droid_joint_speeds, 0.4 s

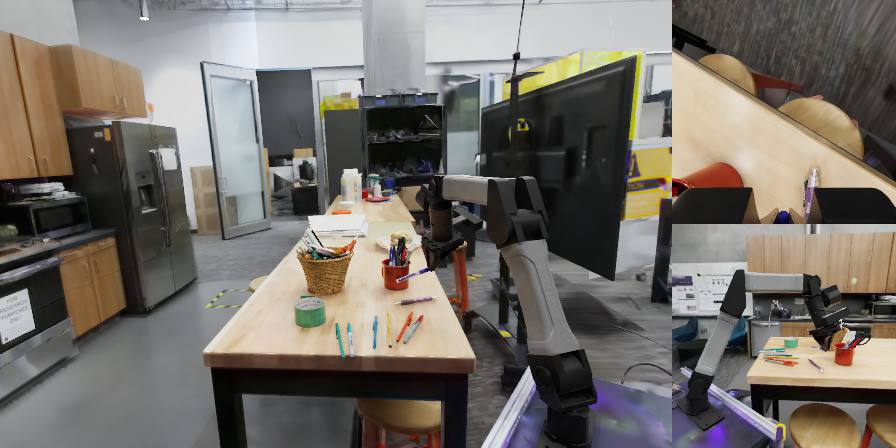R joints -35 117 117 -70 15 82, 377 -271 97, 12 -41 -91, -85 44 -30, 7. Camera -58 659 425, 63 -75 -19, -77 -64 -4

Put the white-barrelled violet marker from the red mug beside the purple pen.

[-0.06, -0.01, -0.29, 0.01, -0.16, 0.14, 0.97]
